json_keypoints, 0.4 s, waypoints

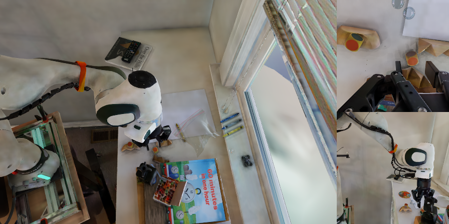R 473 -202 53, -4 -18 -98, 99 -16 -1, 41. Camera 405 -465 850, 20 41 -89, 90 -43 1
{"arm": {"points": [477.2, -180.6, 171.3, 442.6, -196.8, 53.6, 502.5, -206.6, 53.0]}}

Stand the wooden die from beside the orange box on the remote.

{"arm": {"points": [477.3, -189.9, 144.8, 443.9, -207.0, 26.8, 504.4, -214.9, 26.6]}}
